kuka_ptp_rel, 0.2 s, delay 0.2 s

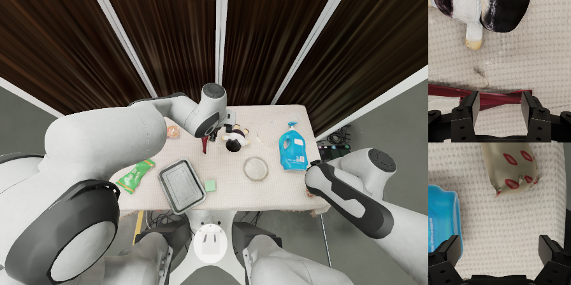R joints -8 -15 -29 -161 -13 147 23, 308 -457 140, 1 0 -100, -100 4 -1, 76. L joints 3 21 -31 -119 15 137 13, 521 -17 145, 1 0 -100, -100 10 -1, 43. Camera 182 -19 861, 38 0 -92, 2 -100 1

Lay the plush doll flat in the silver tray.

L: PTP_REL {A1 -1.28, A2 1.79, A3 0.13, A4 2.75, A5 0.76, A6 -1.32, A7 0.87}
L: GRIP(43.1)
